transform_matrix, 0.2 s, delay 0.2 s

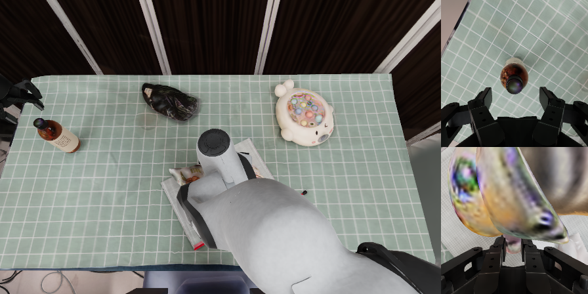R 449 -57 33, -1 -6 -100, -99 12 0, 19. L 584 472 240, -1 0 -100, 55 -84 0, 64. Camera 251 -48 872, 35 0 -94, 0 -100 0
right matrix: -0.122 -0.992 -0.009 0.449 -0.990 0.123 -0.065 -0.057 0.066 0.001 -0.998 0.033; gripper: 0.019
left matrix: 0.836 0.549 -0.006 0.584 0.549 -0.836 0.000 0.472 -0.005 -0.003 -1.000 0.240; gripper: 0.064

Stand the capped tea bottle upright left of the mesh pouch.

right matrix: -0.123 -0.992 -0.009 0.449 -0.990 0.123 -0.064 -0.057 0.065 0.001 -0.998 0.032; gripper: 0.000
left matrix: 0.836 0.548 -0.005 0.581 0.548 -0.836 -0.001 0.471 -0.005 -0.002 -1.000 0.238
